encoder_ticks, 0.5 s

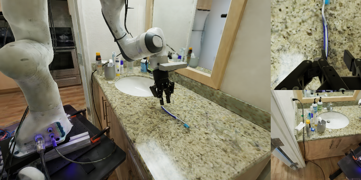R joints -29 10 0 -135 -41 141 -70, 420 -305 59, -14 -39 -91, -95 30 2, 38. Camera -96 -579 392, 66 61 -43, 68 -73 2
1715,2163,2052,514,1587,3657,1250,38

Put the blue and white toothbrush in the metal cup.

1716,2243,2041,543,1545,3704,1312,39
